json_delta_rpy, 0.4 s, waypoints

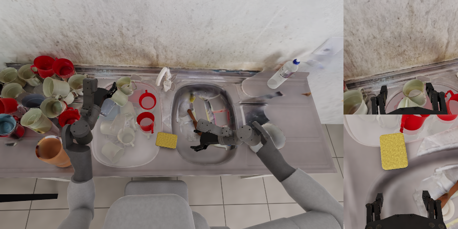R 360 -171 190, 15 64 -76, 97 -24 -1, 72. L 571 226 307, 96 -14 -26, -15 -99 -2, 72. Camera 135 2 1046, 37 -7 -93, -1 -100 8

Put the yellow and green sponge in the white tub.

{"right": {"position": {"x": -5.4, "y": 50.2, "z": -9.4}, "rotation": {"roll": 4.0, "pitch": -1.6, "yaw": 4.9}}}
